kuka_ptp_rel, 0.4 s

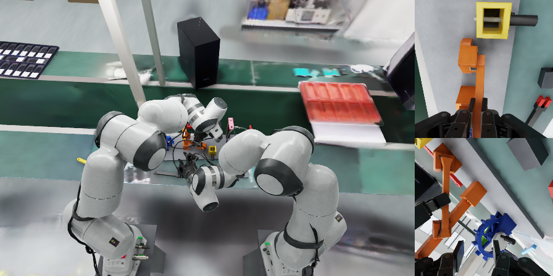R joints 34 26 24 -137 -143 124 -61, 400 128 130, 82 42 -39, -58 57 -58, 43. L joints -31 31 -4 -107 20 122 37, 503 76 101, -5 34 -94, -100 -9 2, 12. Camera -132 6 1185, 53 0 -85, 4 -100 2

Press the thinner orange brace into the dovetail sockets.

R: GRIP(43.3)
L: PTP_REL {A1 -0.23, A2 -1.96, A3 -0.29, A4 -2.93, A5 0.10, A6 0.78, A7 -0.87}
L: GRIP(0.0)
